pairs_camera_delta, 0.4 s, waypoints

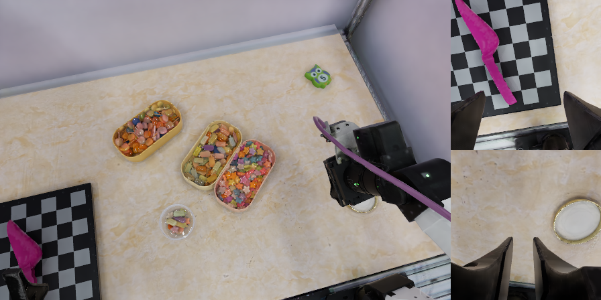R 251 88 643, -15 3 99, 92 -36 15, 22. L -357 237 486, -5 -29 96, 100 -8 3, 85. Camera 740, 1 -37 -93

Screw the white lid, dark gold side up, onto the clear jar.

R: position x=+123 y=-12 z=+17 rotation rx=+1.9 ry=+3.5 rz=+10.9 grip=-1 | L: position x=+0 y=+0 z=+0 rotation rx=+0.0 ry=+0.1 rz=-0.1 grip=+1
